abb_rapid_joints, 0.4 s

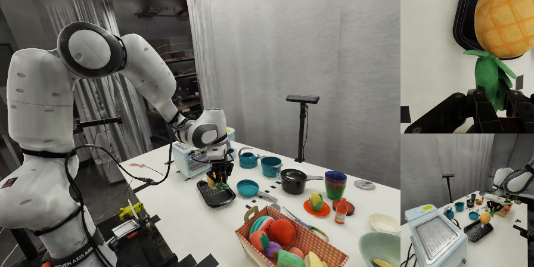R joints -17 20 14 -131 -7 150 96, 531 -18 151, 0 2 -100, 100 -5 -1, 22. Camera 121 -551 636, 51 80 -33, 80 -58 -16
MoveAbsJ [-16.7,20.2,13.7,-130.7,-6.9,150.0,96.0], vmax, fine, tool0;
g_MoveTo 21.6;

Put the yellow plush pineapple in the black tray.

MoveAbsJ [-14.5,23.3,12.2,-129.0,-9.5,151.6,99.0], vmax, fine, tool0;
g_MoveTo 0.0;
